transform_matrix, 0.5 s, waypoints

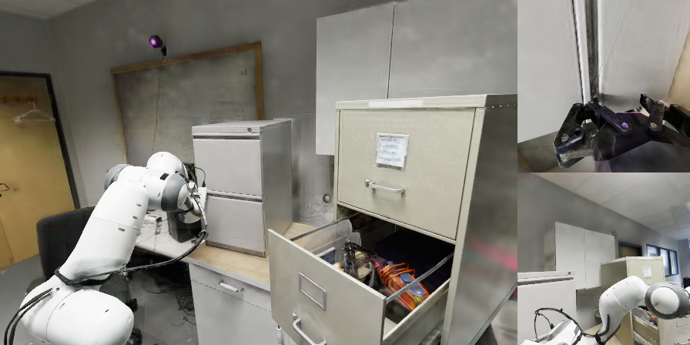R 763 407 276, 90 15 -41, -40 -7 -91, 88. Camera -150 -576 768, 80 55 -25, 56 -83 -4
matrix: 0.167 -0.402 0.900 0.763 -0.986 -0.070 0.152 0.407 0.002 -0.913 -0.408 0.276; gripper: 0.088

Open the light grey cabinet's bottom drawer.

matrix: 0.160 -0.415 0.895 0.774 -0.987 -0.066 0.145 0.410 -0.001 -0.907 -0.421 0.269
